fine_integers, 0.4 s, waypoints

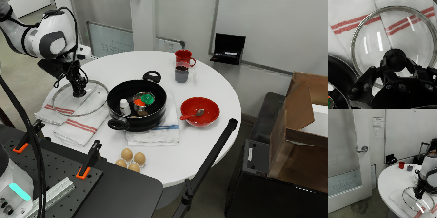R 530 199 85, 1 0 -100, 35 94 0, 46. Camera -128 -437 753, 69 25 -68, 35 -94 1
52988,19944,8530,5574,30805,-25,4575

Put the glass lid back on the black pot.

52870,18314,19375,5522,30975,15,586
